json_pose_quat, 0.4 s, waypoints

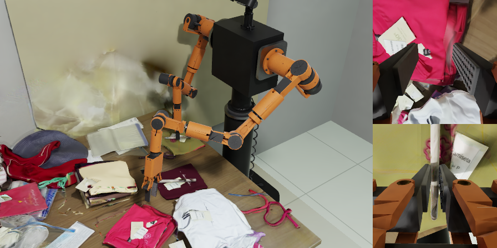R 262 -183 40, 0 1 -100, -53 -85 -1, 9. L 648 206 125, 21 12 -97, -85 -46 -24, 41. Camera 1211 1300 1321, -46 -68 -56, -83 56 0
{"right": {"position": [0.262, -0.183, 0.040], "rotation": [0.008, -0.962, 0.273, 0.000], "gripper": 0.009}, "left": {"position": [0.648, 0.206, 0.125], "rotation": [0.106, -0.852, 0.509, -0.063], "gripper": 0.041}}

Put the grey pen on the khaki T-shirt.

{"right": {"position": [0.262, -0.184, 0.037], "rotation": [0.004, -0.962, 0.273, -0.001], "gripper": 0.026}, "left": {"gripper": 0.042}}
